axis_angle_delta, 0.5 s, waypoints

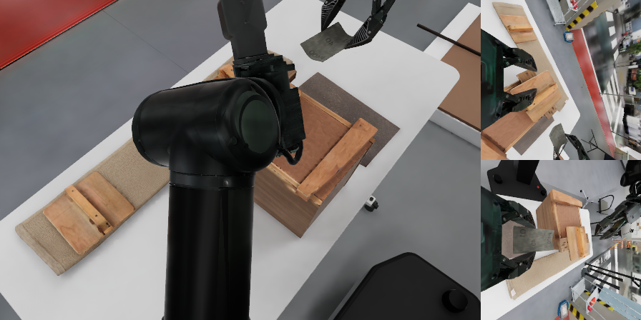R 511 -192 250, 11 68 -72, 99 -16 0, 64. L 537 96 297, 62 -34 -71, -50 -86 -3, 49. Camera 234 389 780, 36 -38 -85, -73 -68 0

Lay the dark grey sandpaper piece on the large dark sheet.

right position: -4.6 -3.8 -16.2; rotation: 0.97 -0.13 0.20 0.3; gripper: 5.4
left position: -0.1 -6.9 -1.6; rotation: -0.15 -0.09 0.98 27.1; gripper: 4.8
